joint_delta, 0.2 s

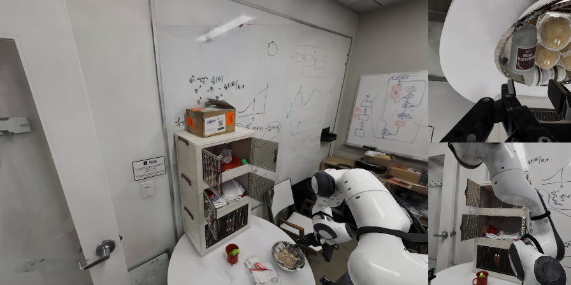R joints -37 67 -8 -99 104 138 -154, 477 -347 140, 63 19 -76, -29 96 0, 42. Camera -21 505 1105, 84 -44 -31, -47 -88 -2

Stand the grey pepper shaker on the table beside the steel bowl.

R500533504534503501503501
